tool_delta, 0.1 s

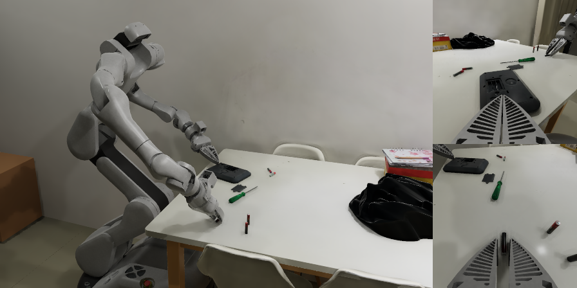R 5 819 1459, 34 75 57, 86 0 -52, 23. L 1 802 1957, 55 40 -73, -80 1 -60, 0. Camera 838, 0 34 94, 100 0 0

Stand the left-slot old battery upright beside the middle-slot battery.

R500500500500500500501 L486500499500496498500
